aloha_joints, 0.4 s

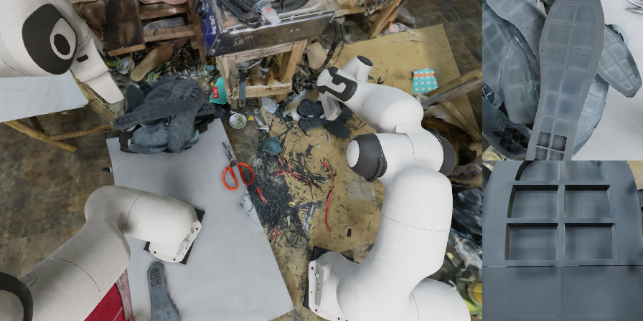R joints 14 64 -4 -68 21 122 -66, 693 -133 42, -19 21 -96, 93 36 -10, 72. L joints 5 -39 26 -144 17 107 103, 294 522 444, 0 0 -100, -62 -79 0, 77. Camera 41 66 922, 30 10 -95, 30 -95 0
[0.083, -0.689, 0.450, -2.517, 0.298, 1.864, 1.800, 0.99, 0.246, 1.119, -0.069, -1.193, 0.361, 2.133, -1.148, 0.92]

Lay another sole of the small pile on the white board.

[0.084, -0.689, 0.450, -2.517, 0.298, 1.864, 1.803, 0.99, 0.259, 0.989, -0.070, -1.332, 0.361, 2.142, -1.146, 0.82]
